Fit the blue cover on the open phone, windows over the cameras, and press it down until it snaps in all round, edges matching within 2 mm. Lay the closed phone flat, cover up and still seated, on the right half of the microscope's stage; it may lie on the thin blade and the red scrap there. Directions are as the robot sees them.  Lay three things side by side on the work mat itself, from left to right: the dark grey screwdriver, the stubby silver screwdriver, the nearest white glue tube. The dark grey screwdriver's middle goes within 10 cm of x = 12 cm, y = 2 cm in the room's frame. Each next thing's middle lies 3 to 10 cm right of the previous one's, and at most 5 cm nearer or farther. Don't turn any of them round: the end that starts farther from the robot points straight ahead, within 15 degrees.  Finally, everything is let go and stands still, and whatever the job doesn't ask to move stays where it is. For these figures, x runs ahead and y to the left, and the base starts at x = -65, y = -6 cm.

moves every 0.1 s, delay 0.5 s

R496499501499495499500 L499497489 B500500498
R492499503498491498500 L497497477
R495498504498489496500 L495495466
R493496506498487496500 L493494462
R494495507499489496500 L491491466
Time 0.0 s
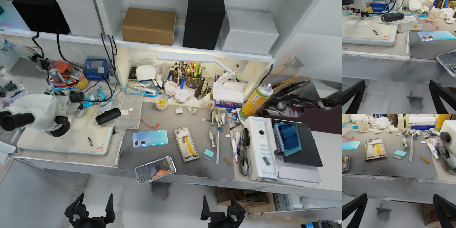C558 R557676270498538592600503501099e571670149 L447675270501537593600498500099e437670148

R495496507499489496500 L492490467
R491499506497488497500 L492490465
R495499507497490496500 L492492465
R494498507498489496500 L492491466
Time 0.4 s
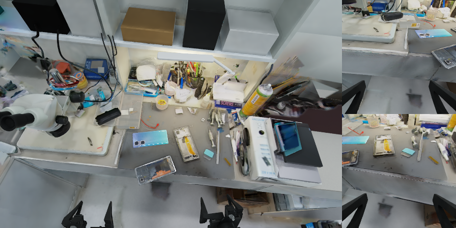C558 R553676270483541589598500518099e577669152 L447673258501537593600498500099e437668137

R493499506498488496500 L492490465
R496500506497490496500 L493491467
R494499507497488496500 L493493471
R491498507497484496500 L495492475
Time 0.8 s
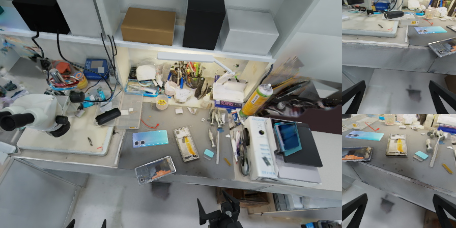C558 R549675271472544585595497532099e584667156 L445671246501537593600498500099e436665125

R493498508497484494500 L496495485
R494499509497484494500 L497497494
R491499508496484495500 L497497499
R494500509496485494500 L497497500
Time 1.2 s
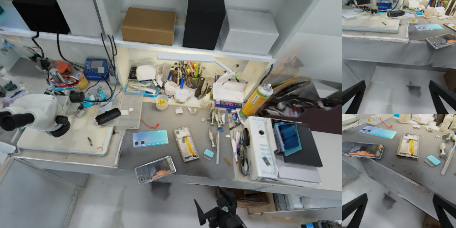C558 R544674271459548577587495549099e591664163 L443669234501537593600497500099e435659113

R493499509497484494500 L497498500
R494500508496484494500 L497498500
R494500509496485494500 L498498500
R495500509497485494500
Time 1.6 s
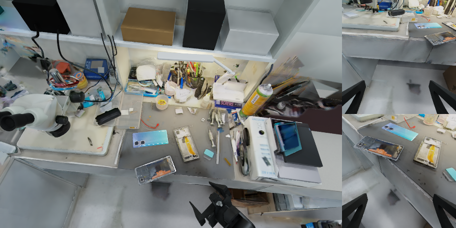C558 R539673272444554563571493570099e598659173 L443668230501538593600498500099e435656108

R494500509496485495500
R495501510496485494500
R495501510496485494500
R494500510496485494500
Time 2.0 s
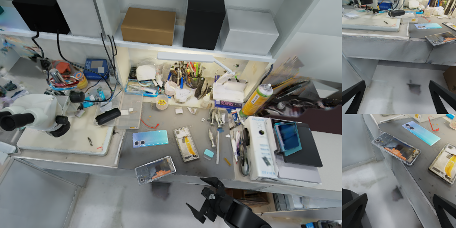C558 R532672274432560542547492588099e601652188 L442668230501537593600498500099e435656108

R493500510496485494500
R491499509496486495500
R491499508497492497500
R489500506497493498500
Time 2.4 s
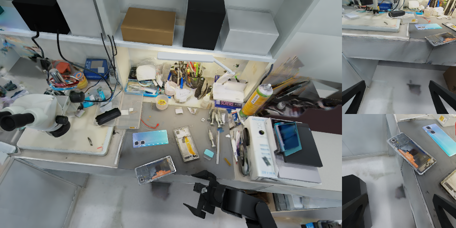C558 R528671274428565524526493596099e601646200 L442668230501537593600498500099e434656108

R490500503498491498500
R489497507498492498500
R489495507499494499500
R490498505498493498500e492480521
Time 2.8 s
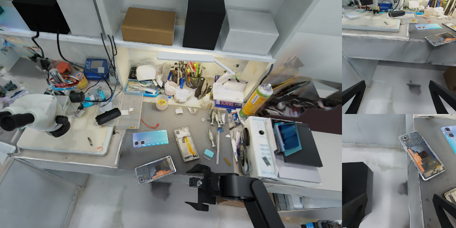C558 R526671277430571506505496600099e599637213 L442667230501537593600498500099e434656108

R490499503497491498500e491477523
R495499506499494496500
R496499507
R495501501
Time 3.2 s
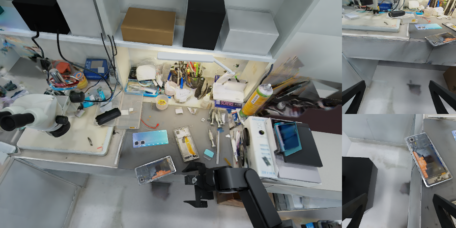C558 R524670277432573498495497600099e596633219 L442667230501537593600498500099e434656108

R496501500
R496501501
R497500501
hold
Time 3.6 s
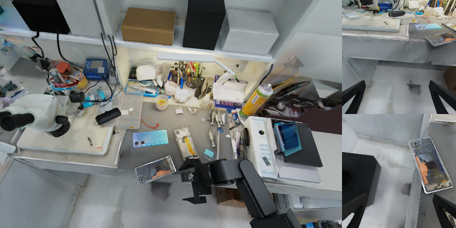C558 R522669278433574492487499599099e594628224 L442667230501537593600498500099e434656108

hold
hold
hold
hold
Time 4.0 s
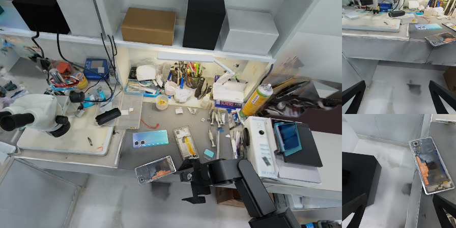C558 R521670278434574491486500599099e594628225 L442667230501537593600498500099e434656108

B505502500
B509504500
B514506500
B517507500
B519508500
B519508500
B519508500
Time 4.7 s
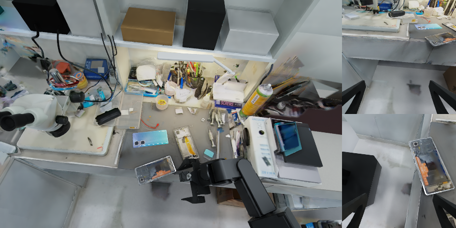C558 R521670278434574491486500599099e593628226 L442667230501537593600498500099e434656109

B519508500
B519508500
B518508500
B518509500
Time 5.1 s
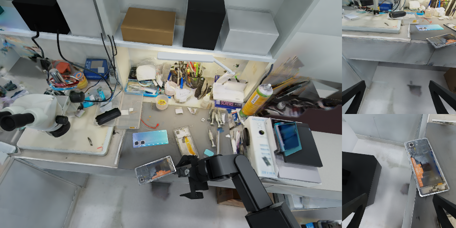C558 R519670283434574491486500599099e591628230 L440667235501537593600498500099e432656113

B518509500
B519509500
B519508500
B519508500
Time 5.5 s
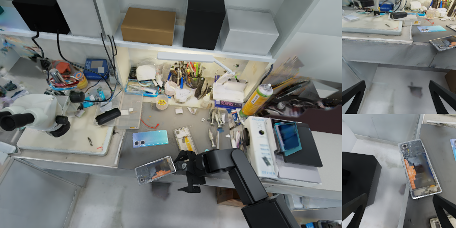C558 R518670287434574491486500599099e590628234 L439667239501537593600498500099e431656117

B519508500
B519508500
B519508500
B519508500
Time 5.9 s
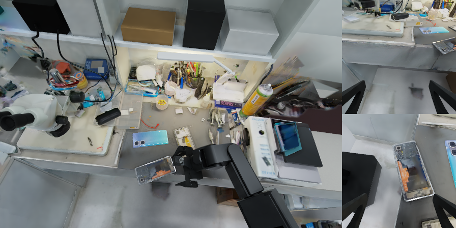C558 R515670292434574491486500599099e587628239 L436667244501537593600498500099e428656122

B519509500
B518509500
B518509500
B518508500
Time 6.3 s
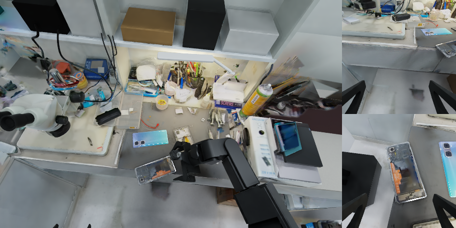C558 R514670296434574491486500599099e586628243 L435667247501537593600498500099e427656126

B519508500
B519508500
B519508500
B519508500
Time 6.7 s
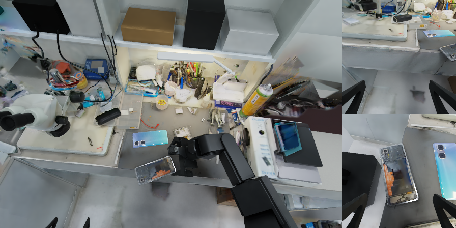C558 R512670300434574491486500599099e584628247 L433667252501537593600498500099e425656130

B519508500
B519509500
B519509500
B519509500
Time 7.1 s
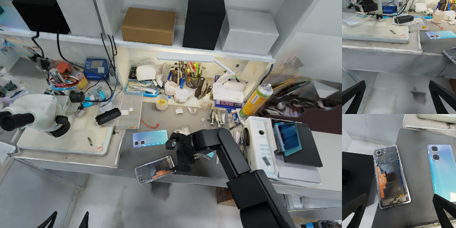C558 R510670305434574491486500599099e582628251 L431667256501537593600498500099e423656135

B519508500
B518508500
B518508500
B518508500
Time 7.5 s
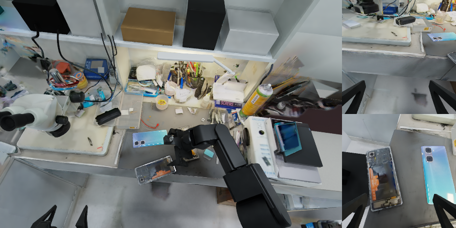C558 R507670310434574491486500599099e580628256 L428667261501537593600498500099e421656140

B519508500
B519508500
B519509500
B519509500
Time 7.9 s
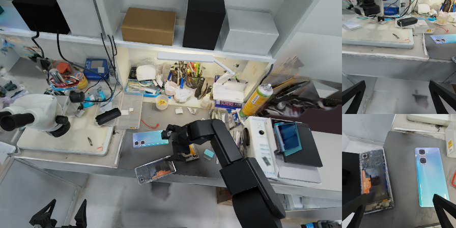C558 R506670313434574491486500599099e578628260 L427667265501537593600498500099e419656143

B519509500
B519508500
B519508500
B518508500
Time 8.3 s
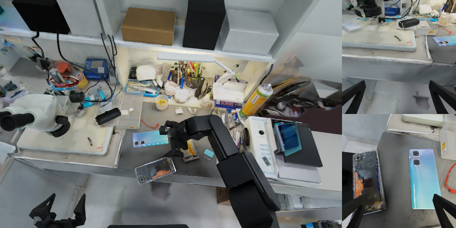C558 R504670318434574491486500599099e576628265 L425667270501537593600498500099e417656148

B518508500
B518508500
B519508500
B519509500
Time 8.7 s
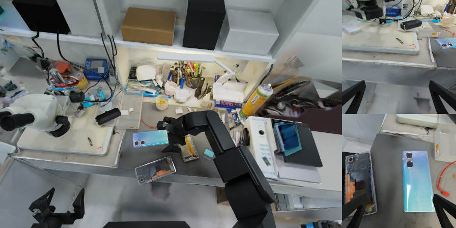C558 R502670322434574491486500599099e574628269 L423667274501537593600498500099e415656152

B519509500
B514507500
B510505500
B505502500
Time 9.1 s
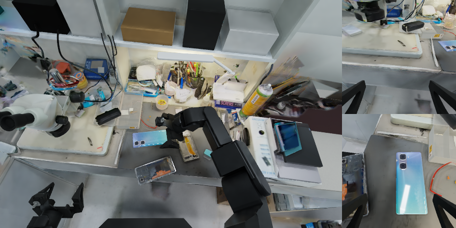C558 R500670327434574491486500599099e572628274 L421667278501537593600498500099e413656157

hold
hold
hold
R499509501500499500491
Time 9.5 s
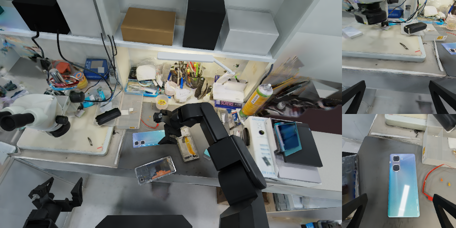C558 R498670331434574491486500599099e570628277 L419667282501537593600498500099e411656160

R499517503500499500491
R496511503499501502484
R498512500498501501489e501495503
R502517498498500500494e504492503
R510519498499499496500
